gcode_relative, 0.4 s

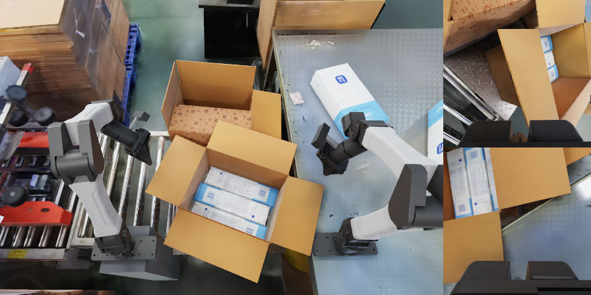R 226 -328 375, 2 39 -92, 84 -51 -19, 0. L 283 298 362, -15 -68 -72, -51 -57 64, 0. Camera -122 46 1212, 48 -1 -88, -2 -100 0

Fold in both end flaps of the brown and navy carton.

T1 G91 G1 X-17.3 Y-14.4 Z-2.0 A3.5 B5.6 C-12.8 S0.0
T2 G91 G1 X-10.4 Y-28.0 Z11.0 A-0.1 B0.0 C0.1 S0.0
